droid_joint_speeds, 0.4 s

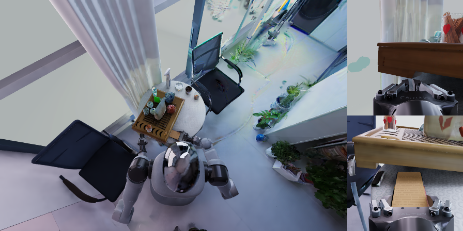R joints -81 64 16 107 0 -3 -50, 292 12 11, 30 86 -41, 94 -33 -1, 74. L joints 110 -73 -29 -104 -14 -35 -17, 297 325 45, 98 18 -7, 18 -98 0, 11. Camera 20 33 1278, 35 1 -94, 5 -100 1

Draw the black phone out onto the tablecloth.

[0.07, -0.17, 0.22, -0.17, 0.24, 0.13, -0.20, 0.68, 0.00, 0.00, 0.00, 0.00, 0.00, 0.00, 0.00, 0.89]
